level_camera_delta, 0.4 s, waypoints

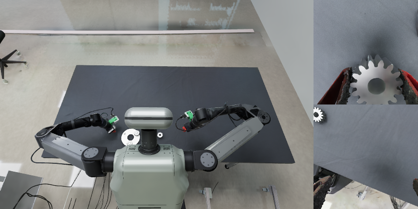R 216 960 392, -4 99 13, 92 -1 38, 92. L -332 1157 473, 21 97 15, 60 -1 -80, 50. Camera 1198, 0 86 51, 100 0 0

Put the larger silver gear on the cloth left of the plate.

R500499502 L468513498500495501458
